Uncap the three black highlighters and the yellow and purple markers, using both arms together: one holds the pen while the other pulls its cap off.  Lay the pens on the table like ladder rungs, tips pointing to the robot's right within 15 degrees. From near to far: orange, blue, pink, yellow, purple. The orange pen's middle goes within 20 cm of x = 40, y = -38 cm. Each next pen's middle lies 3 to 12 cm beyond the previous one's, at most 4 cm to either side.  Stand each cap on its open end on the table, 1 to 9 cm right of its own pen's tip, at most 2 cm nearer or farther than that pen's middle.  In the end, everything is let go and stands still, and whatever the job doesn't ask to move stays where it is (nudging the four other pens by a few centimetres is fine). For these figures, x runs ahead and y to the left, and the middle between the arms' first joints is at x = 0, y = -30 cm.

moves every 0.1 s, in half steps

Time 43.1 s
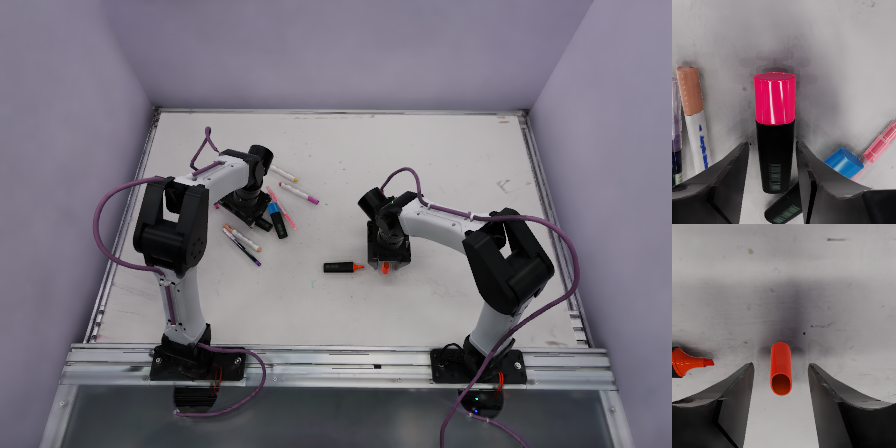C562 R532733353501599514600499498045 L445734385470594515553503585032

R500478500 L503500501500502500464
R500462500 L502500499500502500474
R499440503 L503490501500502500474
R497418505 L503480501500502500474
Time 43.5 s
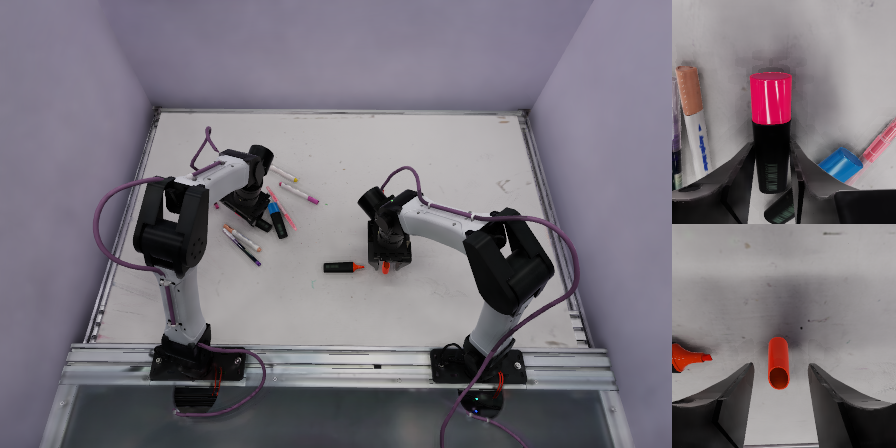C562 R533731353502599513600498498045 L445734385470594516553503585026

R496406514504500513526 L500452500
R499402517505500523526 L501424502
R504408524506500538520 L508420504503512501490
R502412533505498549500 L517422507507524502490
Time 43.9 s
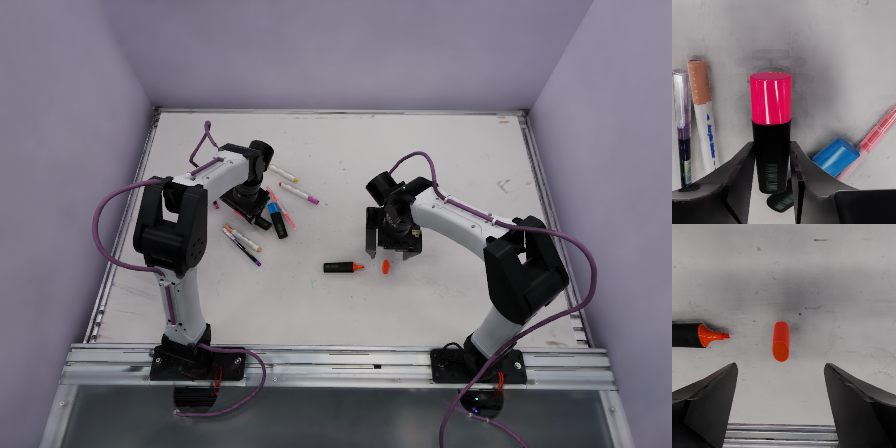C562 R534720356494599516600506496071 L446730385469594514554505584026

R496416541507496554500 L528434501510540505490
R490418545508494558500 L535440499511552507490
R483418550512492561500 L542444501513558508490
R477416558515492565500 L545450502513560508490
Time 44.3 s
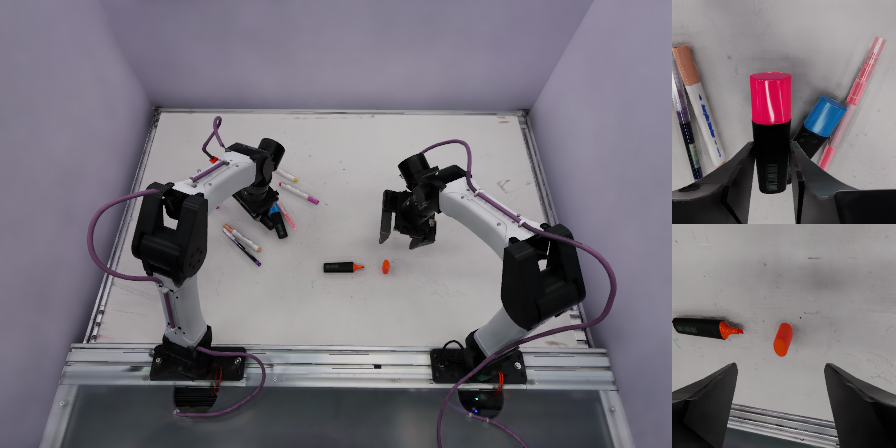C562 R538715361475596516596527491071 L452725384470593523571505571026

R476414562518490568500 L545456502515560508490
R475412565520490569500 L546458504515562508490
R475414565522490568500 L546458506517562507490
R477416564522492568500 L549456509520562504490
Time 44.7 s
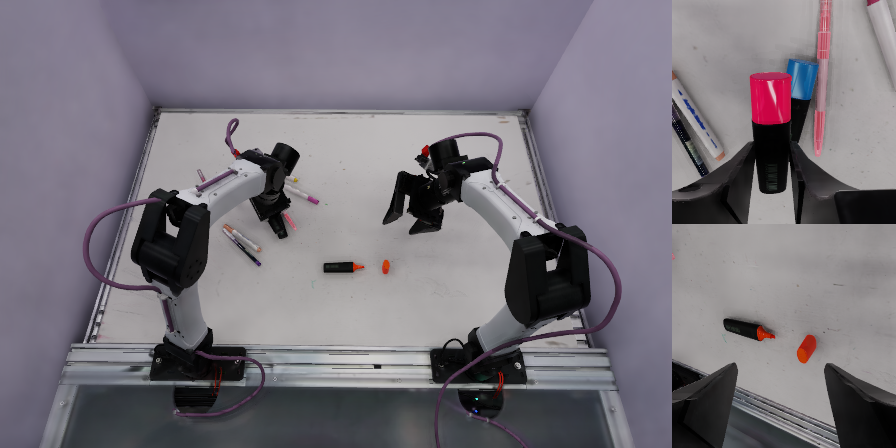C562 R539708369452585520586551490071 L459723382475591534587506548026

R475422561520492567500 L552456511522562503490
R477428558520492567500 L552456511521564501490
R476432550520492561500 L554456512523564501490
R478432541520492556500 L557456513523564499490
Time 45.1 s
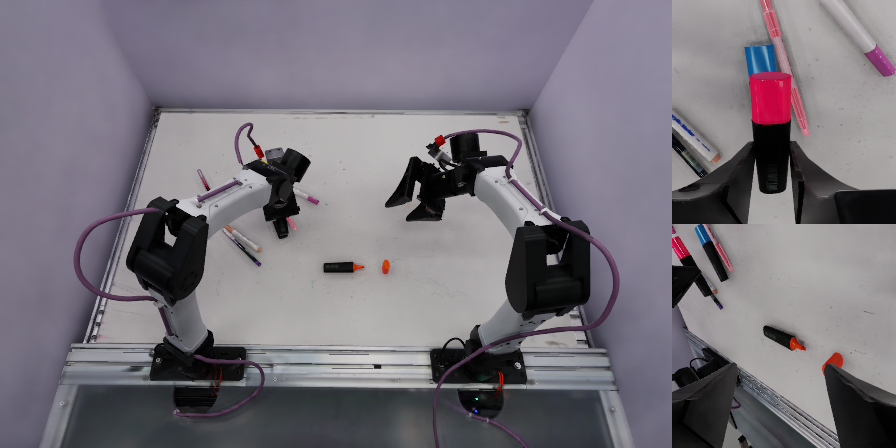C562 R539704376433570525571570492071 L465721382483588545597507522026

R479440526516492543500 L561456512522564495490
R482454514512492532500 L567456512521566493490
R485468505507492523500 L569456511522566491490
R488474502506492517500 L572456508522568489490
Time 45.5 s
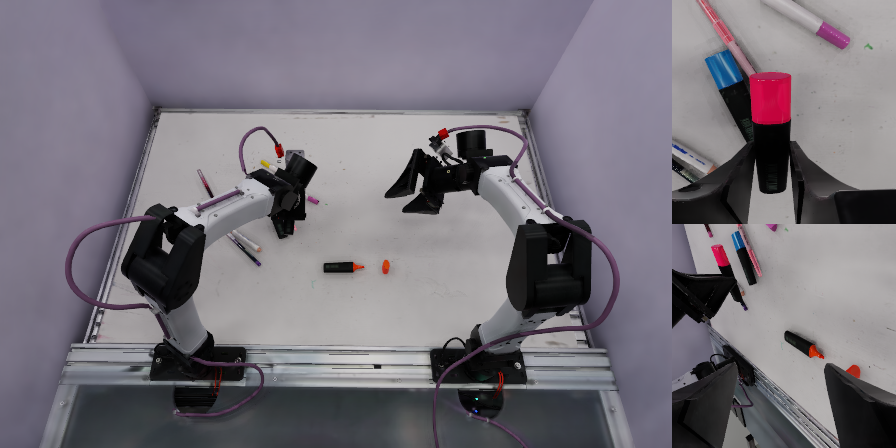C562 R537700379426562527563577496071 L472719381496585553600508495026

R490478501505494515500 L574456508521568487490
R492478501504494513500 L576454509522568484490
R492480501504496511500 L578454508522568484490
R494484500503496510500 L578454508522568482490
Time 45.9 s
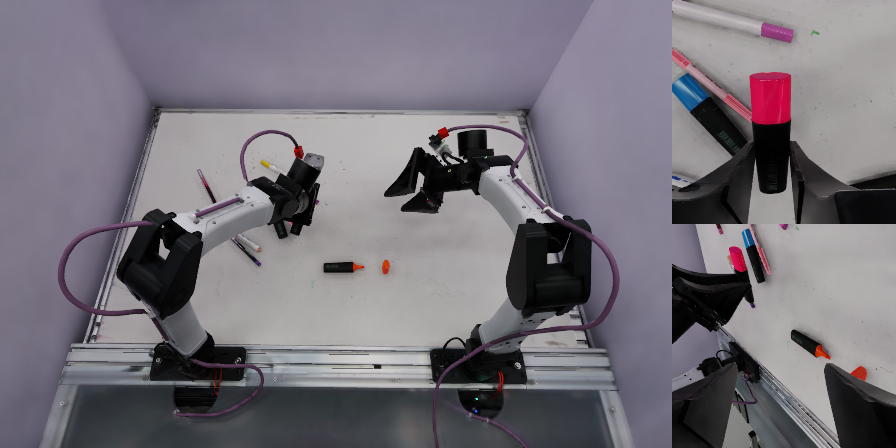C562 R536699379423558527560580497071 L479718381512583555595507469026

R496488499502498506500 L580452508521570481490
R498492501 L582450505521570481490
L583450503522572478490
L584448500522572476490
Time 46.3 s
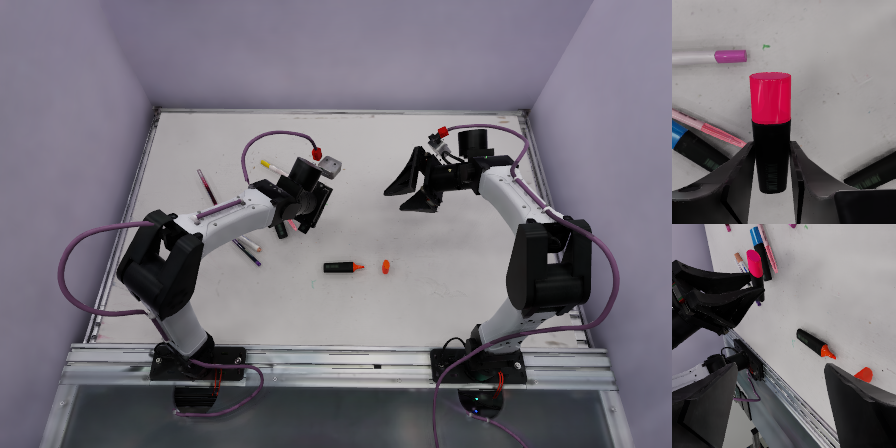C562 R536698379422556526558581498071 L487717381530580552583505444026

L584450500521572474490
L585450498521572474490
L585452498519572475490
L585454498519574473490
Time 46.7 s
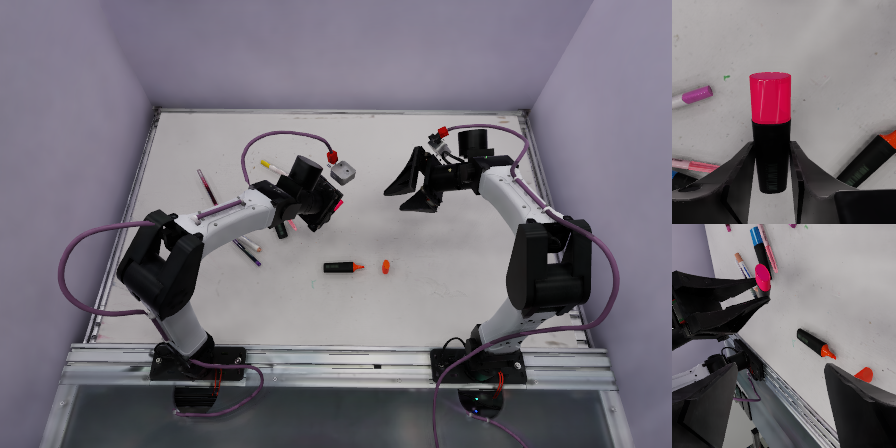C562 R536698379422556526558581498071 L494716379549576544565503424026

L585458498517574474490
L589458501516574472490
L594450503515574470490
L592446504517574467490
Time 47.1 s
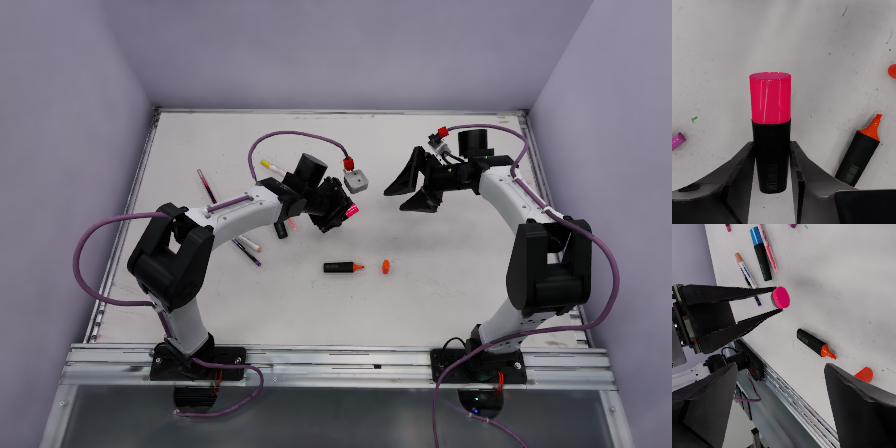C562 R536698379422556526558581498071 L503716378564572528540500408026

L585446502514574466490
L573452497511574469490
R490508501 L559456495507566470490
R479514500 L548458493506560473490
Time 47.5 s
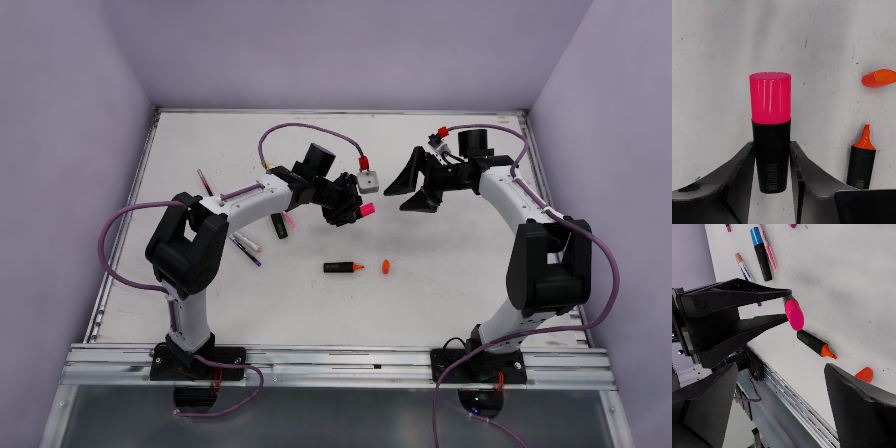C562 R536698379422556526558582498071 L512715378575566511514500401026

R467524502 L533460491505544477490
R460532500 L525460492504532480490
R461540496 L518462496505522482490
R473538496 L517462501503516482490
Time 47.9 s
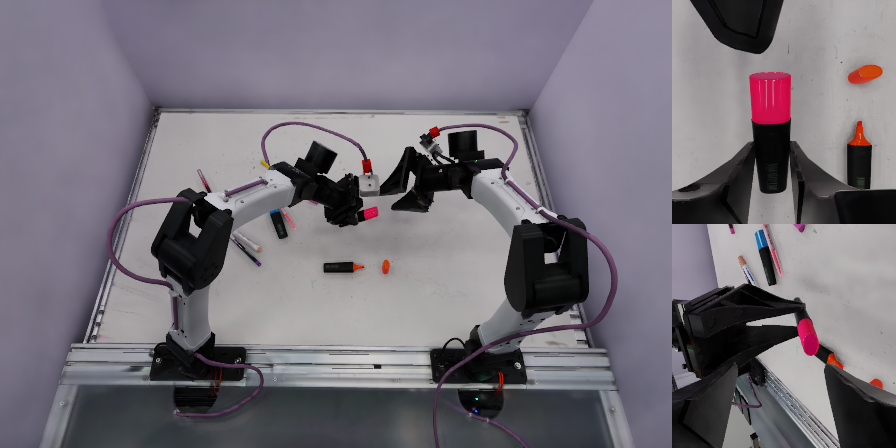C562 R531699380421555527557582500071 L514715377577564502503500400026

R480536498 L518462505505514482490
R483536499 L516462505503512484490
R480538498 L514464506503510484490
R479540494 L513474500501508489490
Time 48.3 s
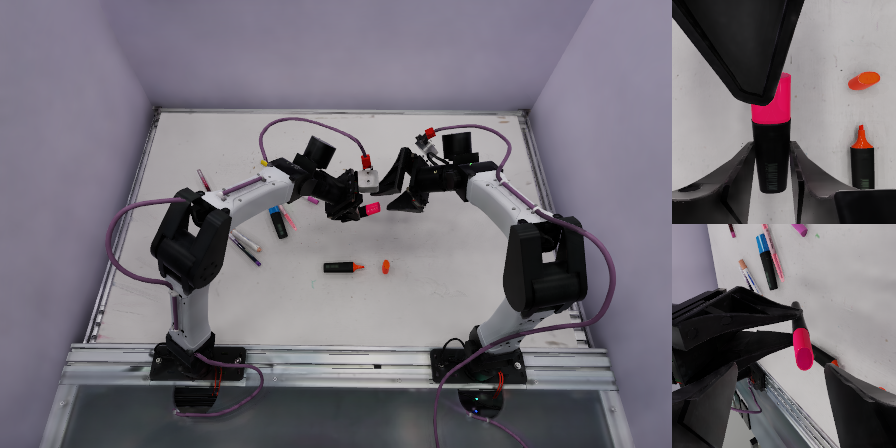C562 R528700380421555528557582500071 L515711378580560501500502400026

R483540493 L509488495499506492490
R485538492495500497474 L506494494
R486538494495500497474 L503498497
R488534495495500497480
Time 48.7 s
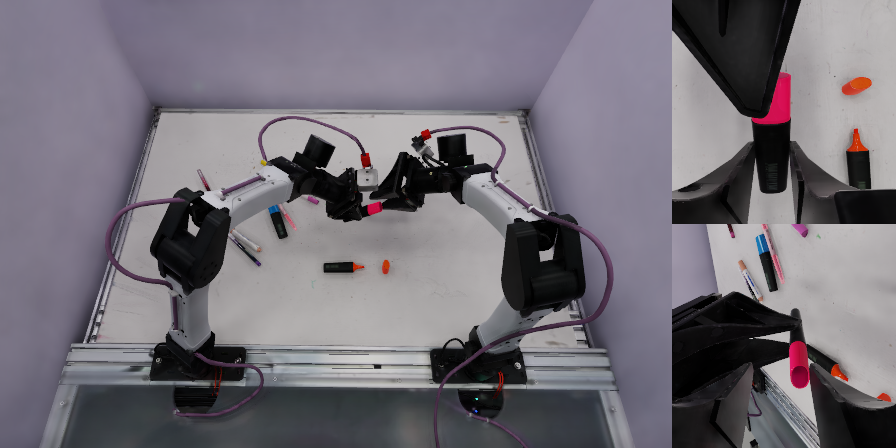C562 R527701380421555528557582500046 L516710377582558498497501400026

R491532492
R495530491
R497528490
R497528490
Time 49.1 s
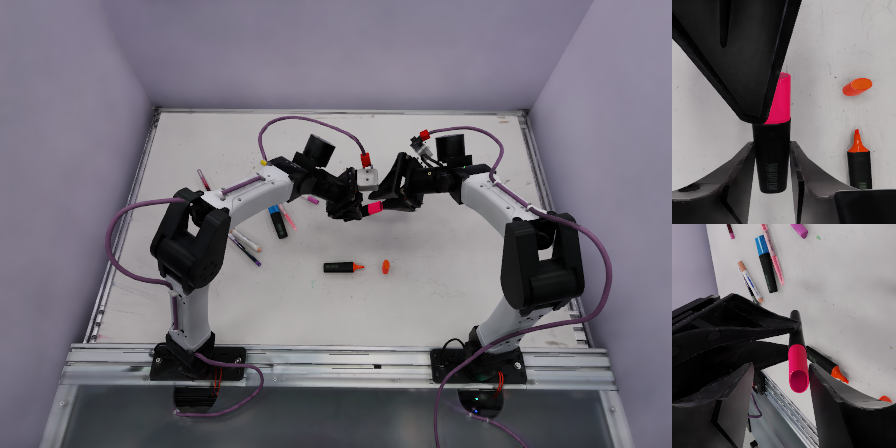C562 R526702381421555528557582500046 L516710378582557499497502400026

R497528490
R497526490 L497504499
R496518495 L497504499
R497508499 L497504497
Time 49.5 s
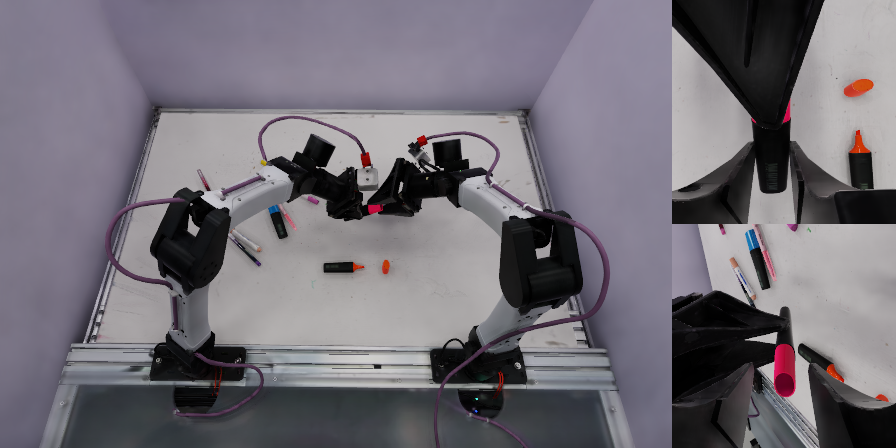C562 R526705379422557526558581498046 L516710378582557499497502400026

L497504497
L497504497
L497504497
L497504497
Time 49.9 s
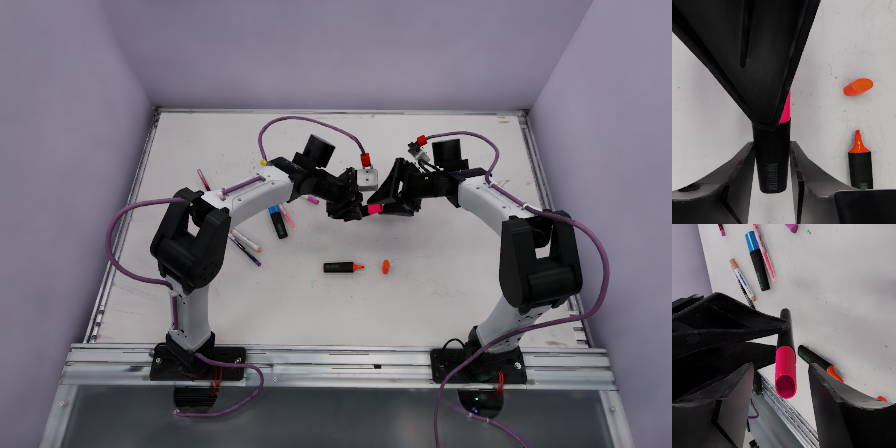C562 R526705380422557527558581498046 L516710378582557499497502400026

hold
hold
hold
hold
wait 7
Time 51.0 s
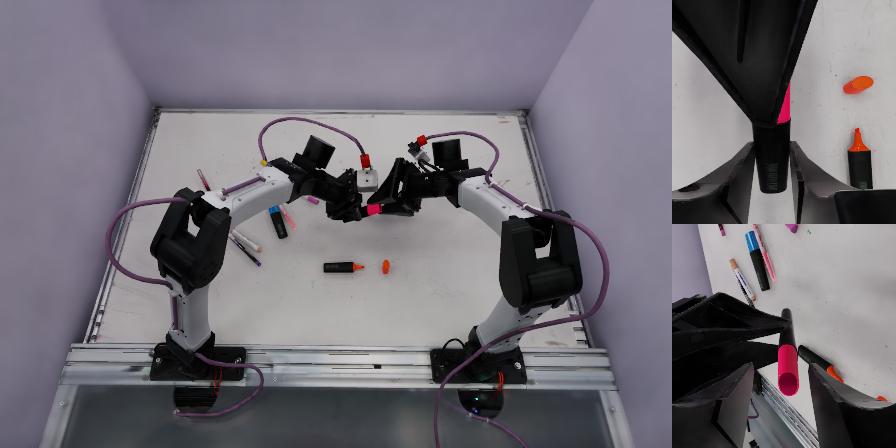C562 R526705380422557527558581498046 L516711377582558499497502400026

hold
R499504498500500500486
R499510498500500500486
R499510498500500500489
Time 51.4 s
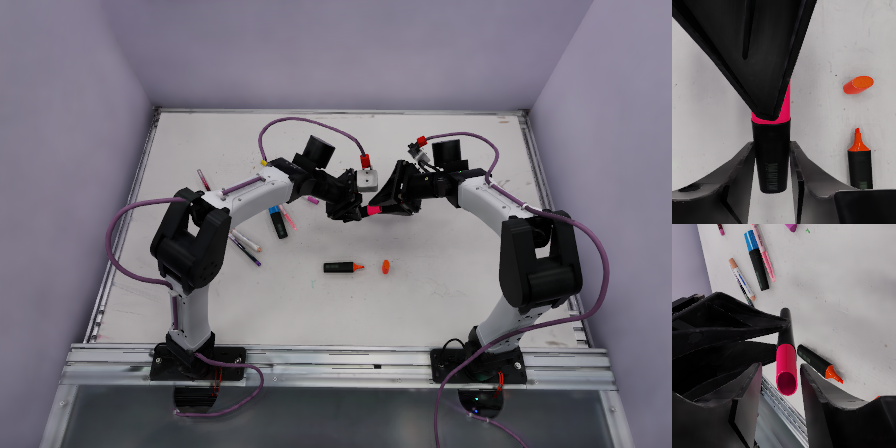C562 R526706379422557527558581498033 L516711377582558499497502400026

R500508500
R499504503502500499468
R499504503502500499468
R499504503502500499479
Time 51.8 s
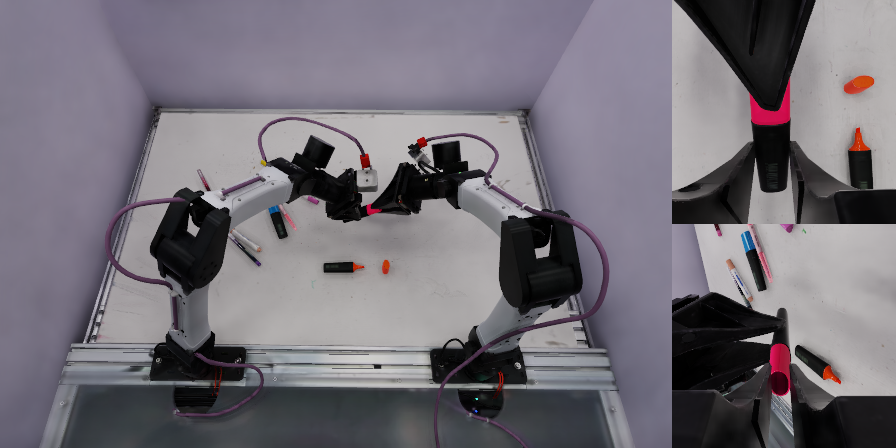C562 R526707379423557527559581497015 L516711378581558499498502400026

R498500501501498502485
R498500501501498502485
R498500501501498502485
hold
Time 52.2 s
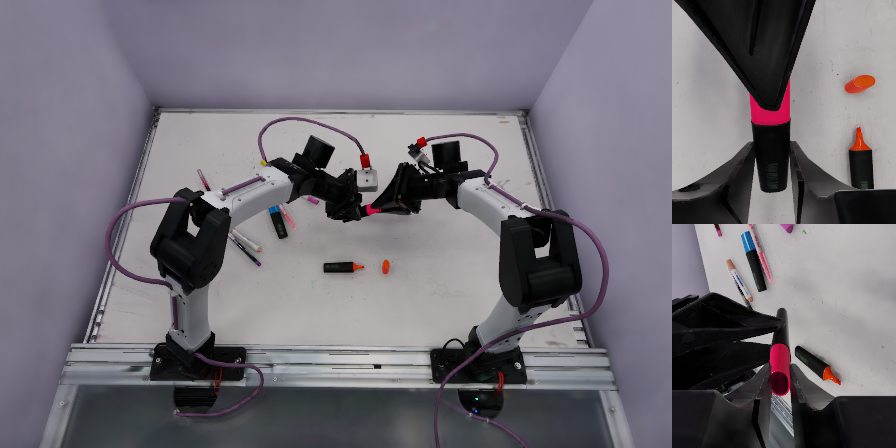C562 R526707379422557527559581498015 L515711378581558499498502400026

hold
R504494499 L500498500499500503490
R510490499 L496502499
R525480498 L485508501499500511490
R539470498 L475516500499500517490
R553458495 L466524498499502523490
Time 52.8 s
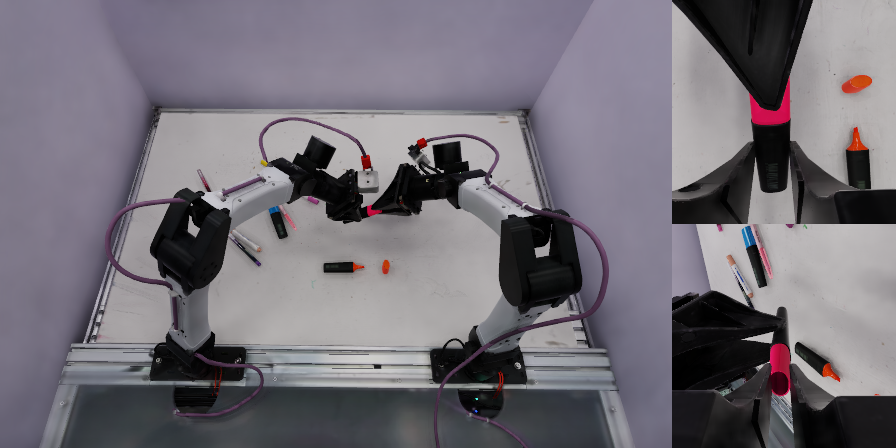C562 R526707378421556525558582498015 L516710377581559498497502400026

R566446502 L453532505501500529490
R575440505 L435544508500498538490
R582438505504506494490 L420562507498494545490
R587440501502508493490 L403580504492492553490
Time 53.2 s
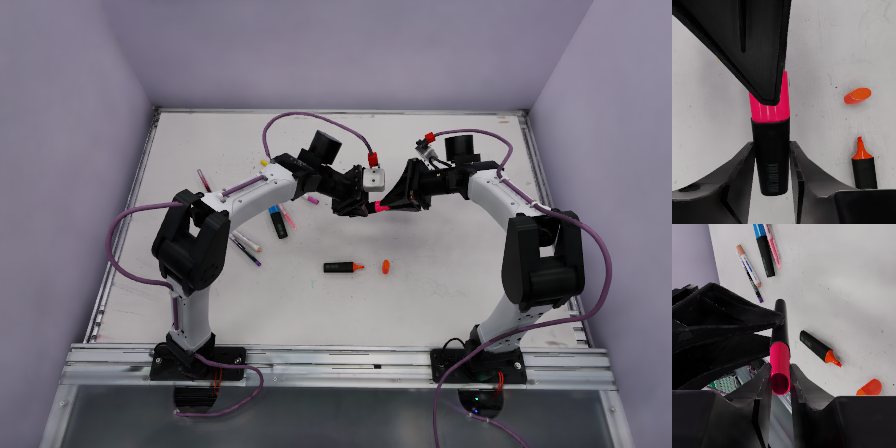C562 R531702378419554522555583500015 L520705377583556498491510401026

R593442501501510491490 L385600502488488561490
R583450504503512491490 L379608502484484562490
R573460506503512491490 L370618500479480564490
R565470506503514489490 L363628500475476565490
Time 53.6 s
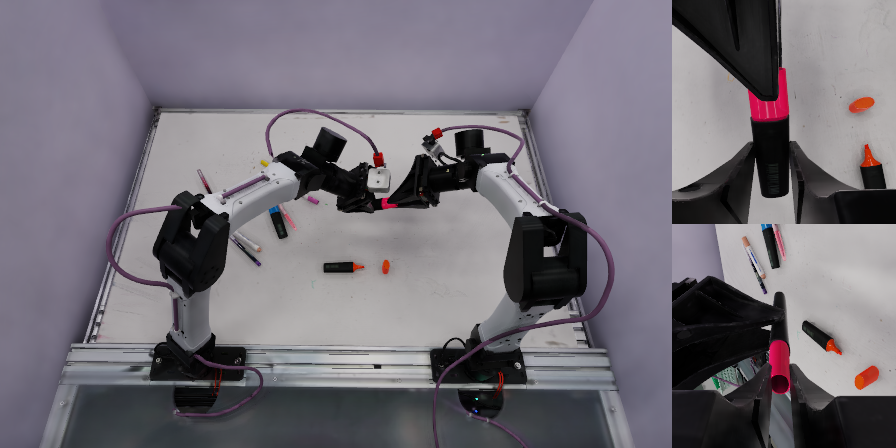C562 R536698378418553520555584500015 L520704377581558499489514402026

R562472509505516488490 L361630501473474566490
R542472507506510481490 L401602499480482555490
R518472498506500473490 L459568490488496542490
R516474497504496461490 L492558488492502540490
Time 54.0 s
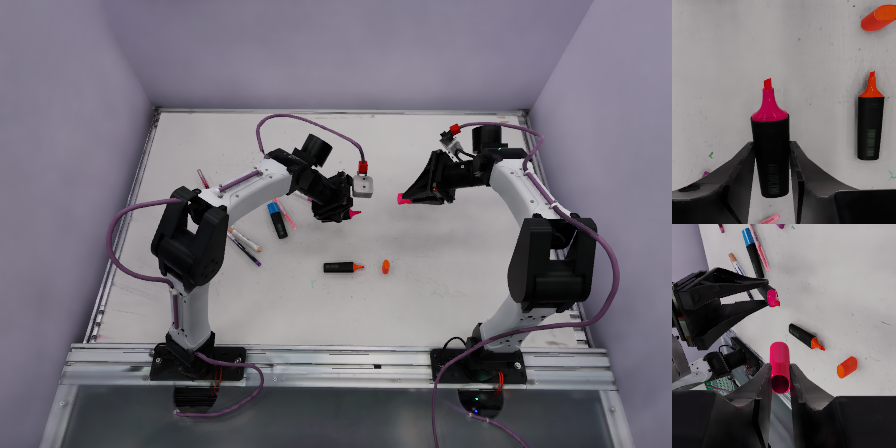C562 R543696380424560526561579497015 L504716378563578501499503400026

R517488494499496452490 L509542495496502539490
R522500489493496447490 L515538499500502538490
R527510487490498444490 L510544499500502540490
R534516487487498441490 L501558497497500537490
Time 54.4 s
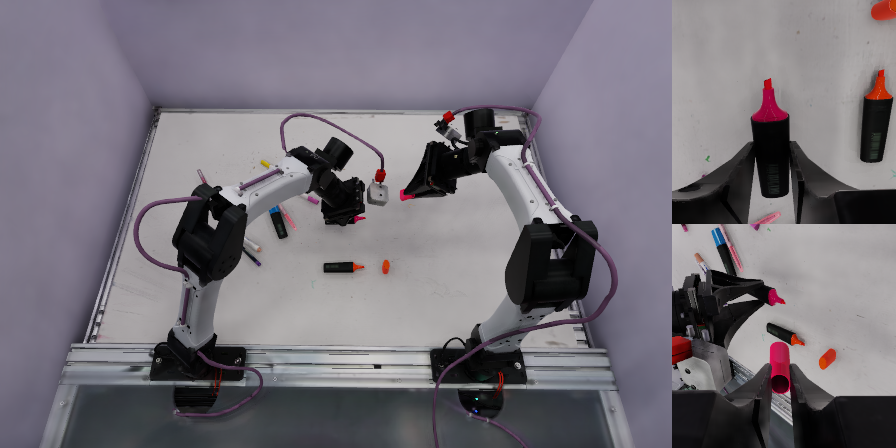C562 R544693380438574525577564501015 L508721378550587501496503400026

R534524489485500442490 L497564499496498533490
R532522488487500454490 L496552499497498524490
R532522488488502456490 L496544501497498516490
R532518490488502458490 L501534502499498509490
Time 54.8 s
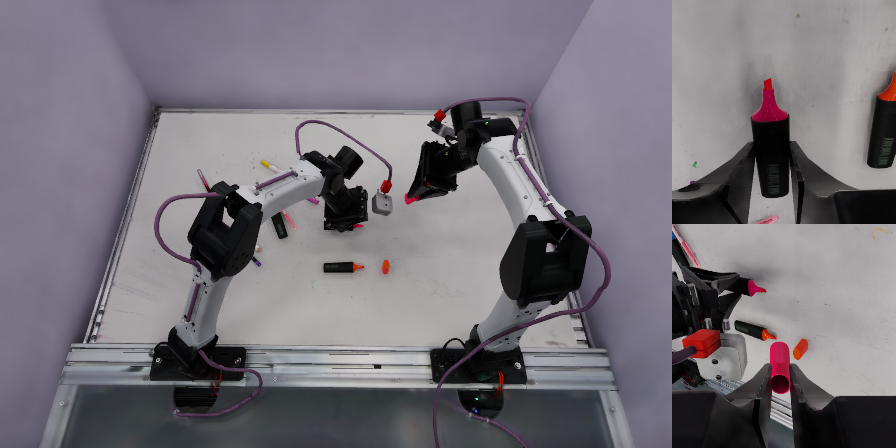C562 R546694379455587522589546499015 L507728378540592500495502400026

R530514495491502459490 L505530503
R527514493490500457490 L507534502
R531514492489502453490 L508540499
R529512493491502459490 L508540498
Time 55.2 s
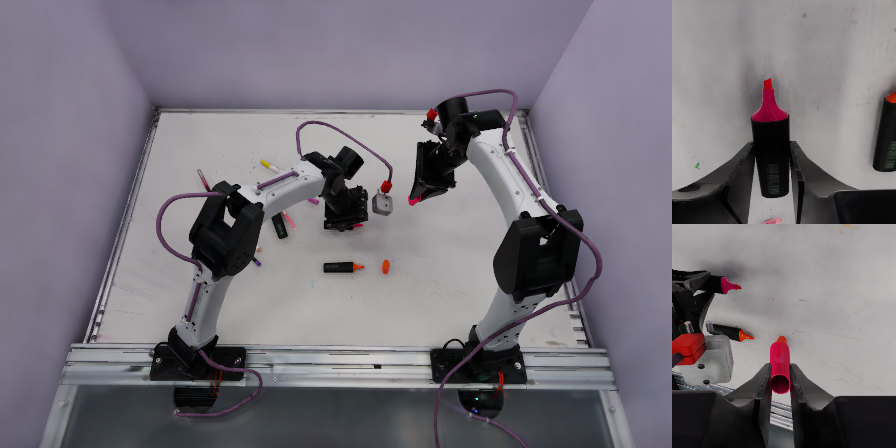C562 R547695380470593519595531500015 L507729379540592501496503400026

R531512492490502455490 L504538494
R535514491490504451490 L504536492
R534514493490504451490 L502534493495498504490
R532516494491506452490 L502532493495498504490
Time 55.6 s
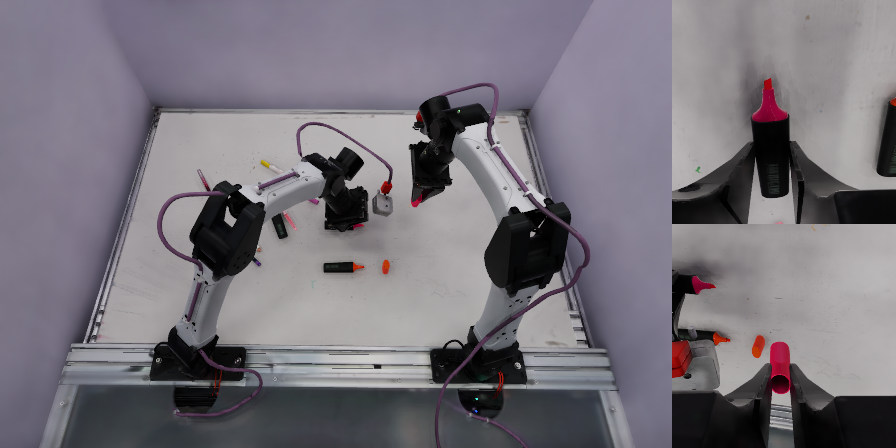C562 R549697379487598516599513502015 L507729379540592502496504400026

R529510493493508465490 L501532491495498504490
R528504495494508475490 L501532491495498504490
R523500495496508482490 L501532491495498504490
R518498496498506488490 L502526493495498504490
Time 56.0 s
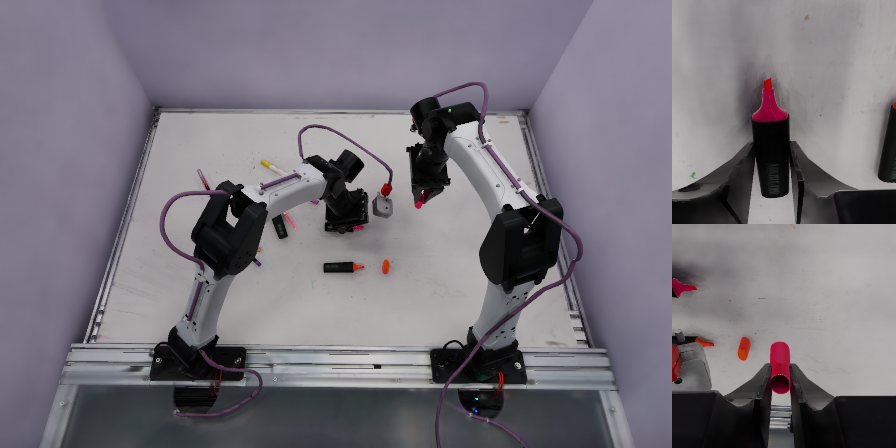C562 R550697379496599516600504501015 L507732378539592501496502400026

R516500497497506490490 L501518496
R513500496497506490490 L501506497
R511500496498506492490
R508500498498504494490
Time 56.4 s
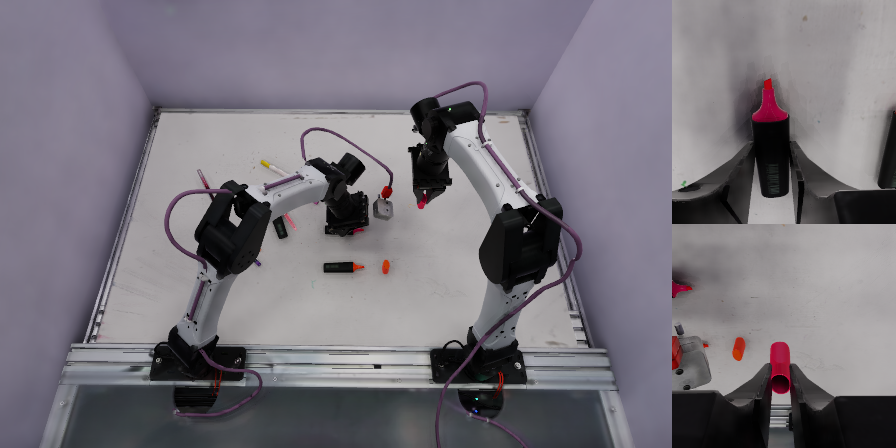C562 R552697379500599515600500499015 L507734378539592500497501400026

hold
hold
hold
hold
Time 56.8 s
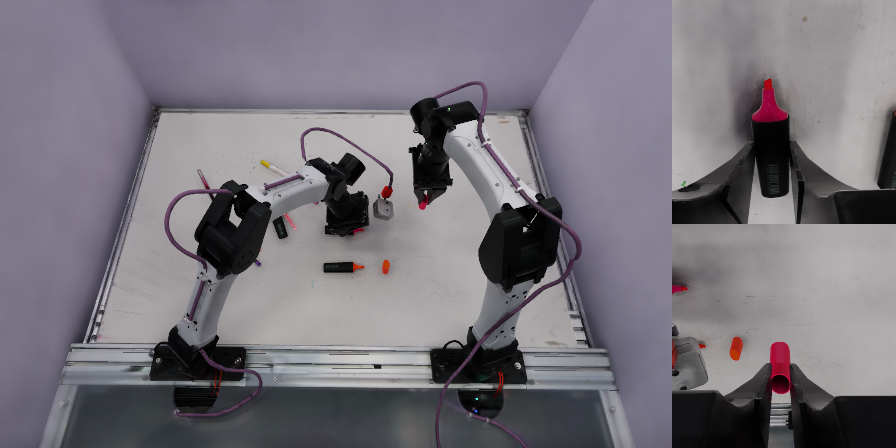C562 R552697379501599514600499498015 L507734378539592500497501400026

hold
L500498500500502500534
L500498500500502500534
L500496500500502500532
hold
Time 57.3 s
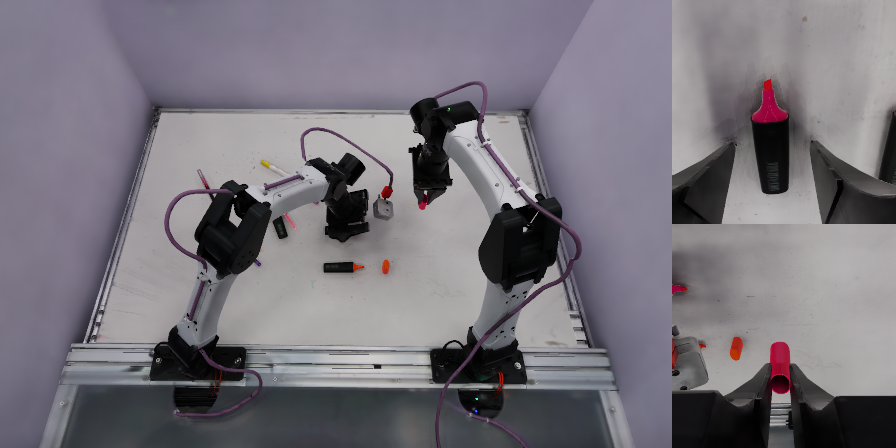C562 R552697379501599514600499498015 L507734378539592500497501400059

hold
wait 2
L500496500
L500494500
L501478502
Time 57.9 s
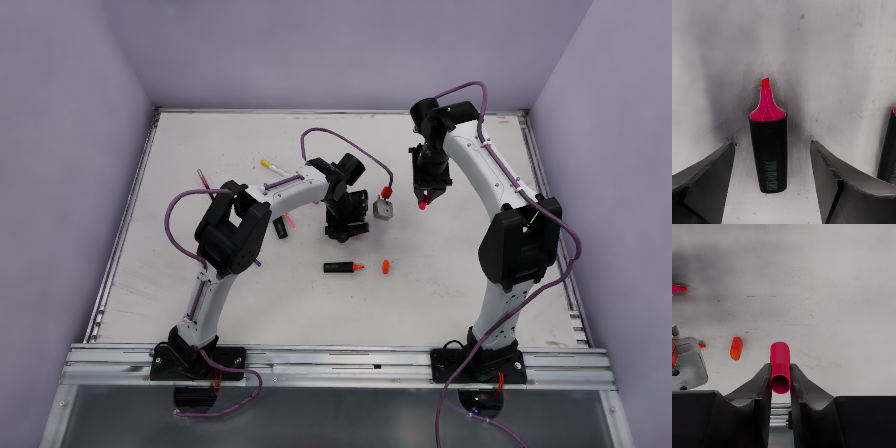C562 R552697379501599514600499498015 L507734377538593499497500400059

L501460502
L497436505
L494416506
L485424511503488497483
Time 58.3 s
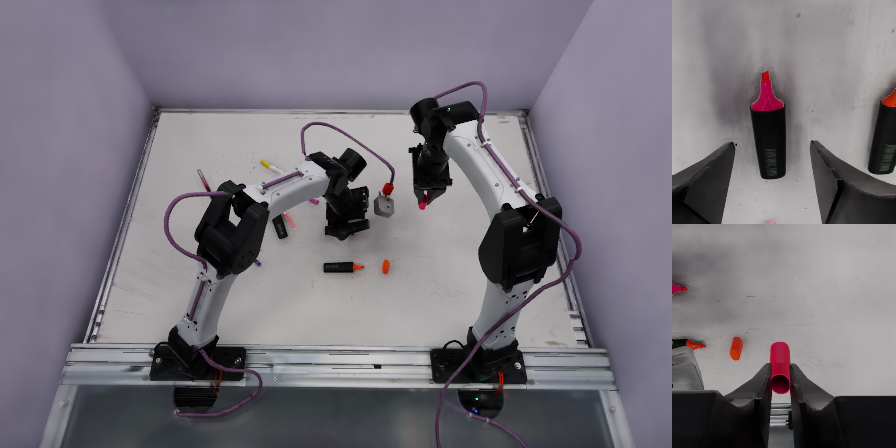C562 R552697379501599514600499498015 L507729377537593498496499400057

L480436517501478497483
R494508500 L469448529501462497487
R488514502 L460458545501448497500
R479524500 L451460558501438497500
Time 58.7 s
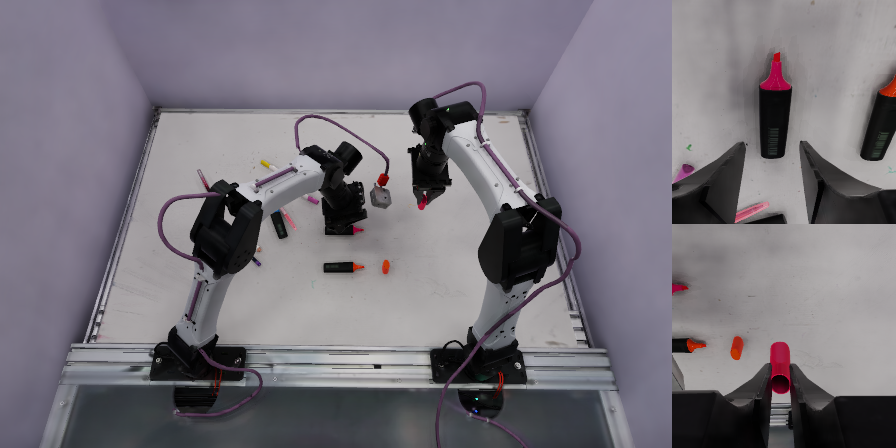C562 R551698378501599514600499499015 L503726379536593500509497400043

R473532502 L449458565503434497500
R467542502 L454458565503434495500
R466550500 L458456566504434494500
R465556501 L461456569506434494500
